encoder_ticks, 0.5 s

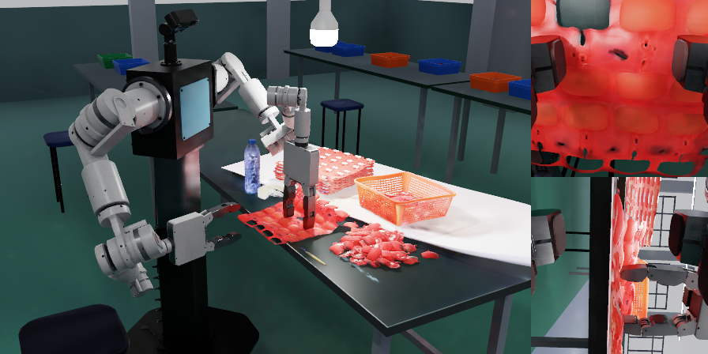R joints 131 -64 144 -94 84 -56 -136, 199 57 7, 46 89 0, 0 0 100, 101. L joints -134 -103 151 -97 -40 124 -135, 423 105 24, -2 0 -100, 79 -62 -2, 102. Camera 946 -1677 865, -32 88 -34, 94 34 0
3534,1324,3684,977,3004,1410,504,101,529,881,3766,945,1591,3456,516,102

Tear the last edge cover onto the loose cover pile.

3526,1289,3706,1001,3023,1421,498,44,529,881,3766,945,1591,3456,516,102
